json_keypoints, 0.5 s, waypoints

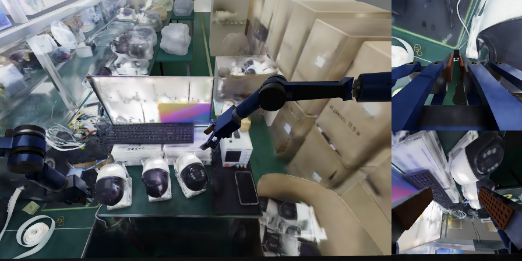R 510 -39 265, 13 56 -81, -97 22 0, 73. L 337 403 128, 19 6 -98, 37 -93 1, 10. Base. Camera 22 -2 803, 71 -1 -70, -1 -100 0
{"right": {"points": [493.9, -107.1, 362.9, 555.4, -49.9, 265.4, 464.7, -29.0, 264.9]}, "left": {"points": [313.3, 395.2, 246.0, 342.0, 388.8, 128.7, 331.2, 416.4, 128.3]}, "base": [0.0, 0.0, 0.000]}

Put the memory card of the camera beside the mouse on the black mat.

{"right": {"points": [494.2, -107.2, 363.0, 556.8, -50.2, 265.5, 463.9, -28.8, 265.0]}, "left": {"points": [363.5, 466.2, 169.2, 391.3, 462.2, 51.9, 382.4, 484.9, 51.5]}}
